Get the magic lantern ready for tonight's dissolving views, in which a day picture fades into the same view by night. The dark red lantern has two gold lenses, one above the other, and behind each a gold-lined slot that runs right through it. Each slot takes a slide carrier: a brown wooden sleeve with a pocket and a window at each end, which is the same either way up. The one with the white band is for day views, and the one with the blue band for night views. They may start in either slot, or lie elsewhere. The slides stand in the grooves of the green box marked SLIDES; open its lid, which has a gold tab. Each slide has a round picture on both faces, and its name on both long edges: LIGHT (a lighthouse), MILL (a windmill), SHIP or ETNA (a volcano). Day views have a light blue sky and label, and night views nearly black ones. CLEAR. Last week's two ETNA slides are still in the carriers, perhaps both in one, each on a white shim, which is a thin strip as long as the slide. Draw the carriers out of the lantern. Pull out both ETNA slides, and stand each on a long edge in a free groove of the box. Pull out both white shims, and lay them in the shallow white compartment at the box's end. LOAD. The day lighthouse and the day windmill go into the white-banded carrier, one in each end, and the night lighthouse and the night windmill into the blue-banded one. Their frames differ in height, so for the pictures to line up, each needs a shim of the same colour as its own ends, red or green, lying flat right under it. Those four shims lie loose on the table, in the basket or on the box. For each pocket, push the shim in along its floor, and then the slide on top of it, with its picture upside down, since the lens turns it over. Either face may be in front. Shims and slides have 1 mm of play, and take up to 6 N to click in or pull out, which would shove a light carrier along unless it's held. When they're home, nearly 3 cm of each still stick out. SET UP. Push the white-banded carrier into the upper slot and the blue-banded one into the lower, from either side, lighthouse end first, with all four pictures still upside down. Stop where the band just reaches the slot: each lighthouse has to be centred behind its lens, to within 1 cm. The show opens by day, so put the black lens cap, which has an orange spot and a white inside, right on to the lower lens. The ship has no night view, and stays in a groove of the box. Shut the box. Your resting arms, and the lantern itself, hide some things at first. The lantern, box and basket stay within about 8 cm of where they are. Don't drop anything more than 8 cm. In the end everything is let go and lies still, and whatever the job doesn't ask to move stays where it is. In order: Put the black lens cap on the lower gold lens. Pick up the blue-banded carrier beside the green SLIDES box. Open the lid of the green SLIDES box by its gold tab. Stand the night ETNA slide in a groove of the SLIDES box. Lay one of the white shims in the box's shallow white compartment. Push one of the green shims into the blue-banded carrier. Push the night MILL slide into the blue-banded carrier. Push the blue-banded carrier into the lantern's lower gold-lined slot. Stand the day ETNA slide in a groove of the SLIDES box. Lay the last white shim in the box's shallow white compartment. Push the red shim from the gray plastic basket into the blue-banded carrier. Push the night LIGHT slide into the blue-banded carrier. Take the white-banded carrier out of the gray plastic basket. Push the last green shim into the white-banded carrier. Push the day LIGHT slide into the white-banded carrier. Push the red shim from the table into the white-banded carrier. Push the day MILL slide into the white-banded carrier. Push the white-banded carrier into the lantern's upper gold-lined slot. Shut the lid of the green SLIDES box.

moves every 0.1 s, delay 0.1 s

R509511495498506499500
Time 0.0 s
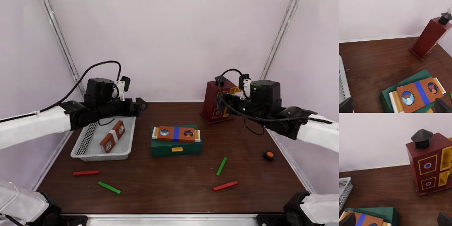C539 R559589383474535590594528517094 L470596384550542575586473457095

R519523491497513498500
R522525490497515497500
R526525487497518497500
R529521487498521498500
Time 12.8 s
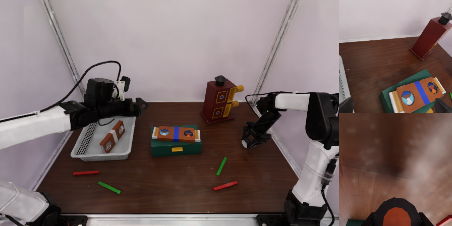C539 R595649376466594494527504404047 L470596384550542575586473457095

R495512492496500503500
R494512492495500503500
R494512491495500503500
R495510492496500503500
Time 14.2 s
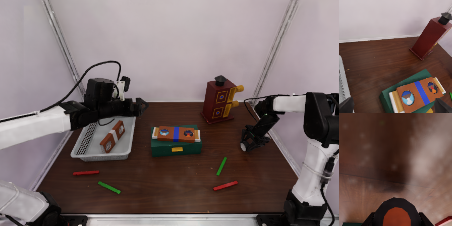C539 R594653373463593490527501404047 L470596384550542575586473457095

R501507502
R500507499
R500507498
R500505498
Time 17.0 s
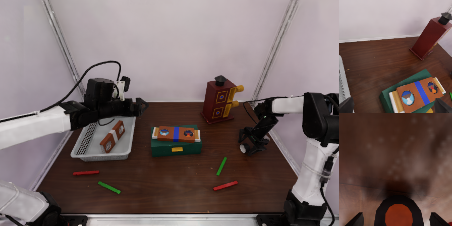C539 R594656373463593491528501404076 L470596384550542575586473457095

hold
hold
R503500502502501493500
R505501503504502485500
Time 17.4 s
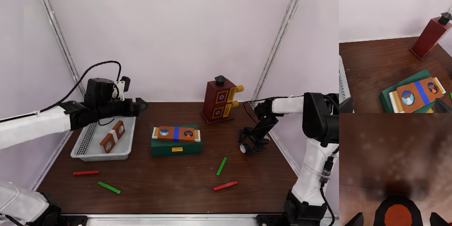C539 R594656373464593491527501404076 L470596384550542575586473457095

R506501504507502478500
R504499504509501474500
R505495505511501472500
R508494507512502471500
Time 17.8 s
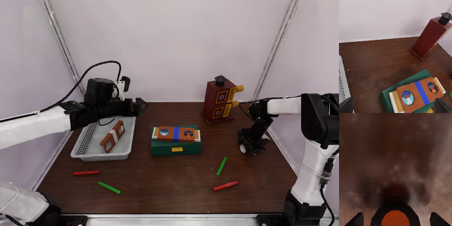C539 R594657373484599493528498404076 L470596384550542575586473457095

R508495506512502471500
R506496504512501472500
R506496504510501480500
R507494505508502487500
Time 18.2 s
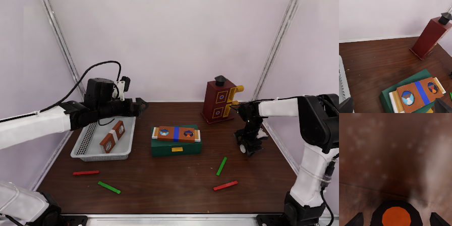C539 R594658372509600499529497404076 L470596384550542575586473457095

R508493507507502493500
R507493506506502495500
R505493505505501497500
R504493505505501498500
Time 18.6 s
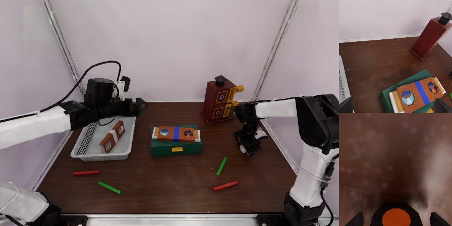C539 R595658373514599501527497404076 L470596384550542575586473457095

R503494503504500498500
R502496502503500499500
hold
hold
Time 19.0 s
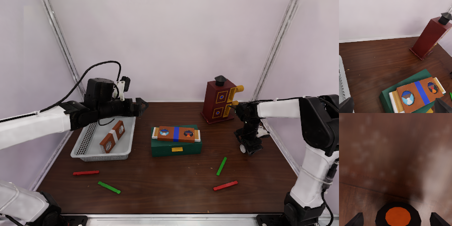C539 R596656374516599505527500404076 L470596384550542575586473457095

hold
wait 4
R499501499499500500495
R499501499499500500495
R499501499499500500495
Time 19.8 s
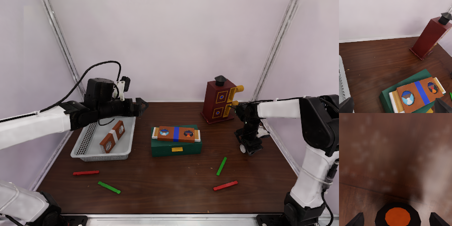C539 R596656374516599505527500404072 L470596384550542575586473457095

R499501500500500500495
R499501500500500500495
R499501500500500500495
R499501500500500500495
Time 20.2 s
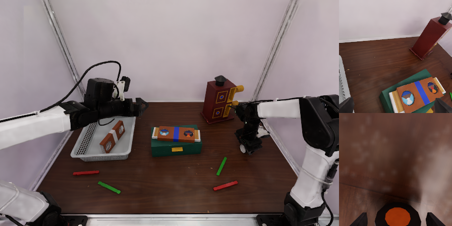C539 R596656374516599505527500404066 L470596384550542575586473457095

R499501500500499500495
R499501500499499500495
R500501499499499500495
R500501499499499500495
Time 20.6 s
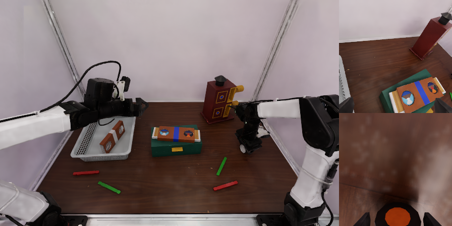C539 R596656374516599505527500404059 L470596384550542575586473457095

R499501500500499500495
R499501500500500500495
R499501500500500500495
R500501500499500500495
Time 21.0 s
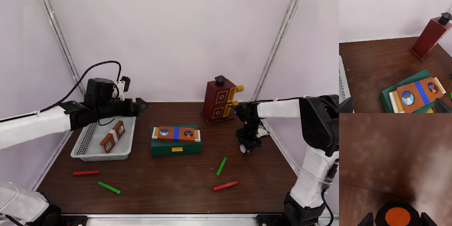C539 R596656374516599505527500404052 L470596384550542575586473457095

R500501500499500500495
R500501500500500500495
R500501501500500500495
R500501501500500500495
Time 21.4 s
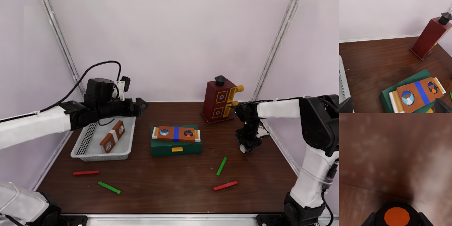C539 R596656374516599505527500404046 L470596384550542575586473457095

R500500500500500500495
R500500500500500500495
R500500500500500500508
hold
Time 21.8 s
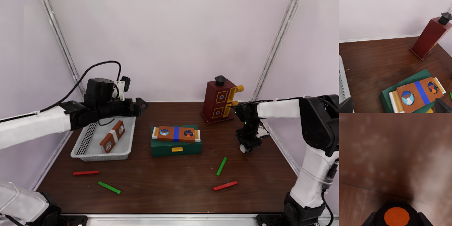C539 R596656374516599505527500404046 L470596384550542575586473457095

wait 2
R501482501
R501464501500499500500
R501452522509498501500
R502445541518498502500
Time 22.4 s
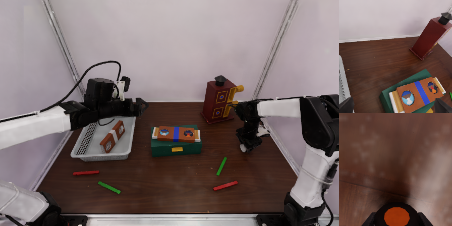C539 R596652375516599505527500404046 L470596384550542575586473457095

R505451549523497502500
R508458550524497502500
R510467544521498501500
R511468548524498501500
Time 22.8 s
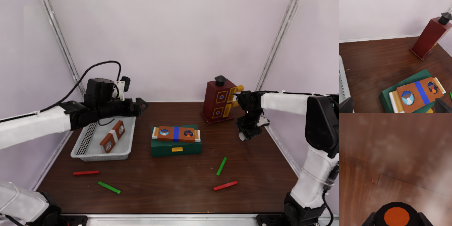C539 R596644386513597520530515406046 L470596384550542575586473457095

R510466554527498500500
R509467552526498500500
R511466555528498499500
R513466557530498499500
